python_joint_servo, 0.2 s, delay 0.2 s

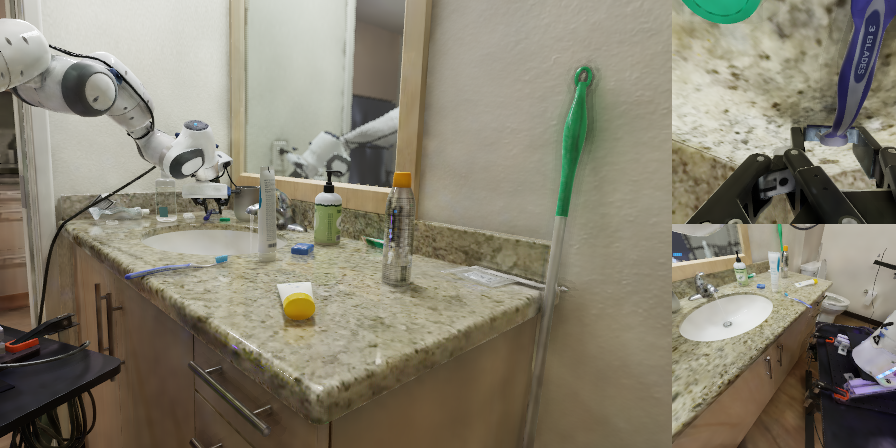R joints 0 65 10 -61 16 159 -41, 898 110 18, 54 27 -80, -46 89 -1, 39. Camera -280 -836 224, 91 38 -16, 39 -92 4
arm.servo_j([-0.004, 1.128, 0.176, -1.061, 0.281, 2.767, -0.716])
arm.gripper.move(0.039)

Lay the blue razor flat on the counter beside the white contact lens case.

arm.servo_j([-0.012, 1.153, 0.186, -1.024, 0.280, 2.761, -0.716])
arm.gripper.move(0.000)
